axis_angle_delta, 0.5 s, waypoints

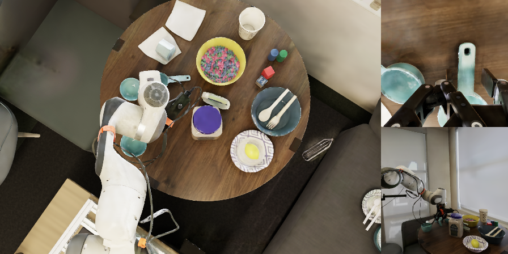R 511 265 31, 3 23 -97, -100 10 0, 45. Camera 346 -30 1481, 12 8 -99, 55 -83 0

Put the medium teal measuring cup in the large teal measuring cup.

position: 0.1 0.8 -1.3; rotation: -0.57 0.65 -0.50 0.4; gripper: 4.6
